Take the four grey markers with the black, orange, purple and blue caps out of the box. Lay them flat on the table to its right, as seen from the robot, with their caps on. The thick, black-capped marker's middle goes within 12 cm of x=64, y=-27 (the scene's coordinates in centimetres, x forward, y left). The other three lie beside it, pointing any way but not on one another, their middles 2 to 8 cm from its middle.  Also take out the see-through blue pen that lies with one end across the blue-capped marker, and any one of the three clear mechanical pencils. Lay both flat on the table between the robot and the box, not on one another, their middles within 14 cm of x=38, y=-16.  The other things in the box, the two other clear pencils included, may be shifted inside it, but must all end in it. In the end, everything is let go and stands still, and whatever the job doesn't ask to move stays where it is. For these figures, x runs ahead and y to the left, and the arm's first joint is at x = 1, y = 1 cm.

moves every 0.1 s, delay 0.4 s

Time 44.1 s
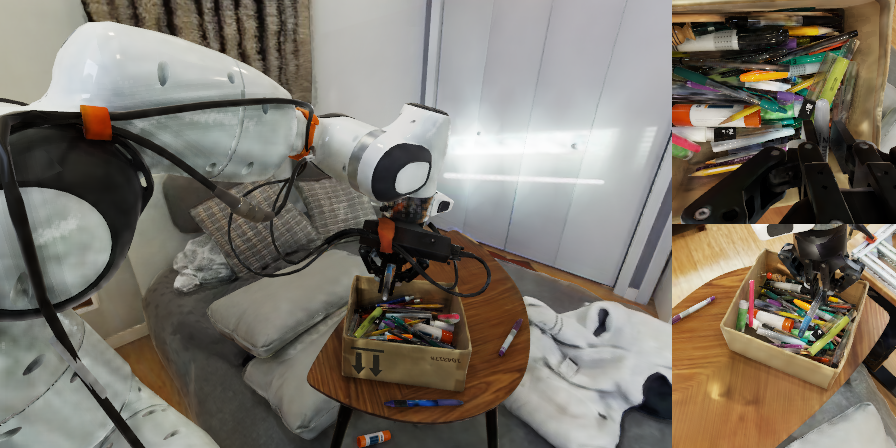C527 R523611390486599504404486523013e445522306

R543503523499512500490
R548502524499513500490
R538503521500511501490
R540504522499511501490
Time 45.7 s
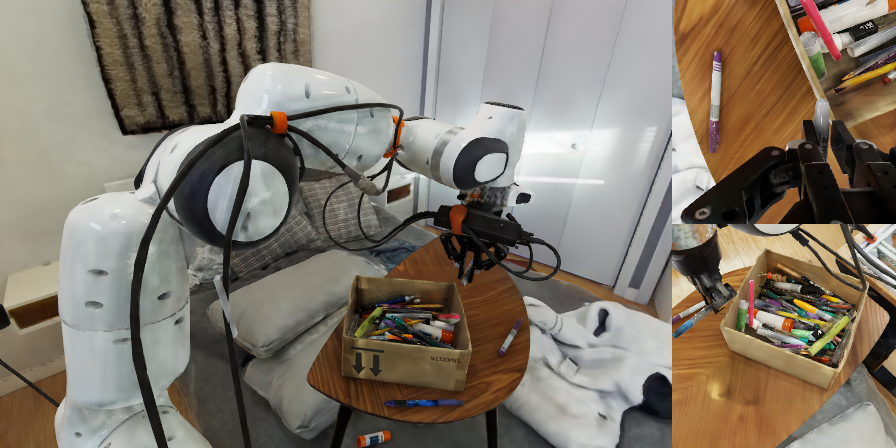C527 R568614403497600502417496555013e469532337

R528530520499511501490
R529535521499513500490
R525543519499512500490
R519546517499510499490
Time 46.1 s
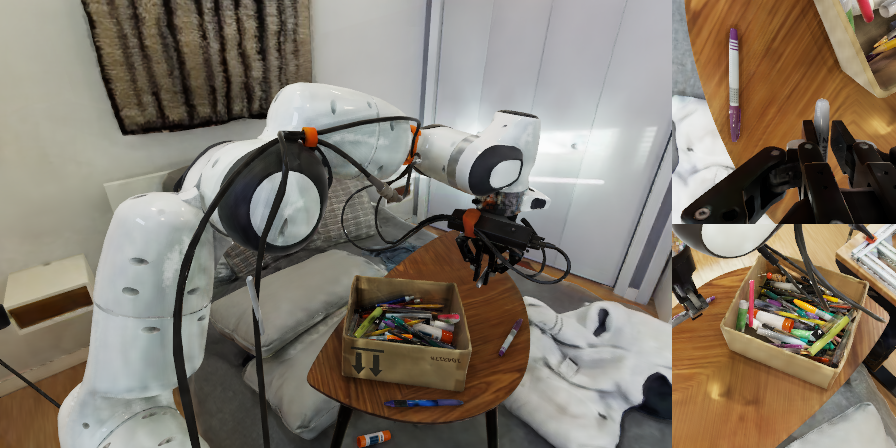C527 R578619406499600502422498562013e476538343

R513544516500508499490
R509538514501507499490
R505525513501505499490
R502520512502504500490
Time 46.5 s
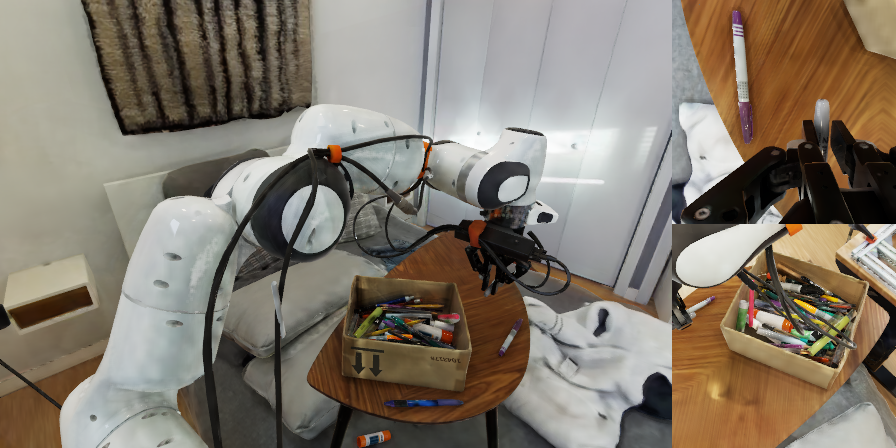C527 R584628408499600500428499569013e481544348

R500518511502504500490
R499518511502503500490
R498519510502503501490
R497517510502503501490
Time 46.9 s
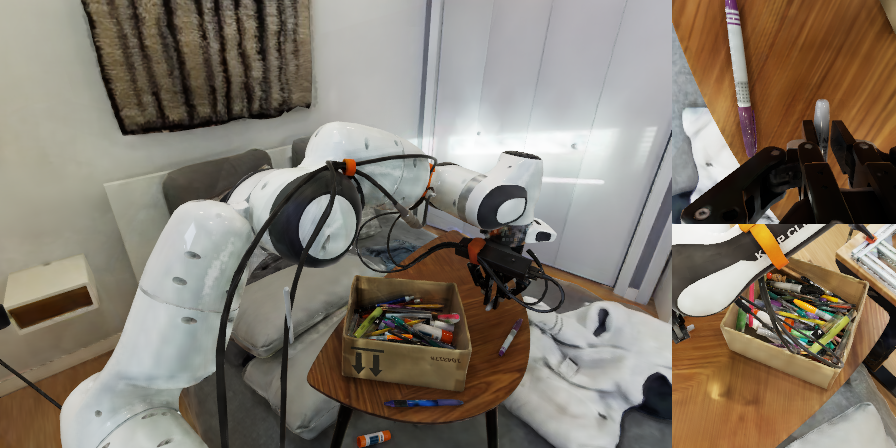C527 R587638409500600498430501572013e484548351

R497517511502503501490
R497516511502503500490
R497515511502503500490
R497514510502503501490
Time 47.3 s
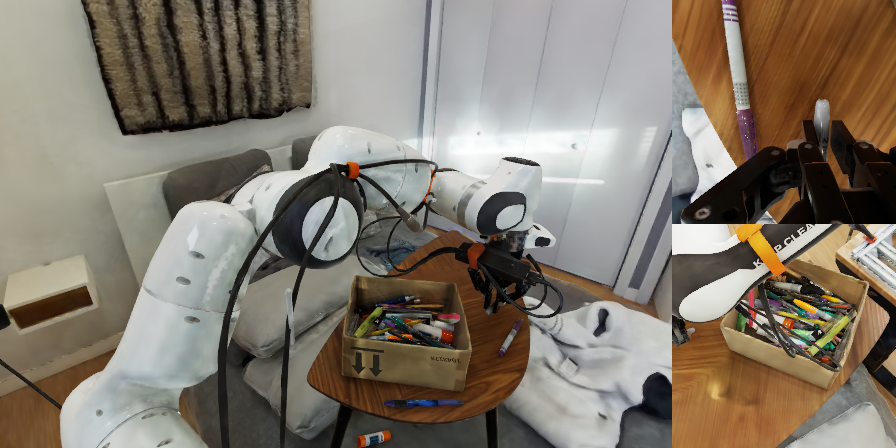C527 R588641409500600498431501572013e485549352

R496514510502503501490
R496512511502502501490
R497510511
R497509511
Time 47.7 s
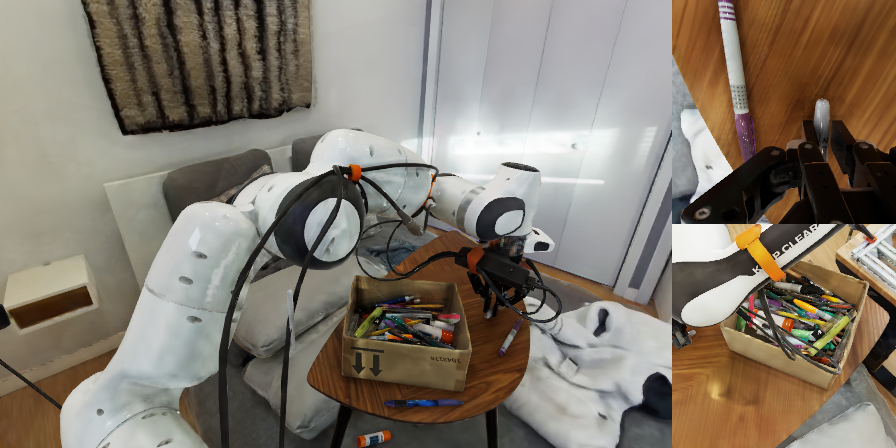C527 R588644409501600498431501572013e485550352

R497508510502502500490
R497508510502502500490
R497508510502502501490
R497507509
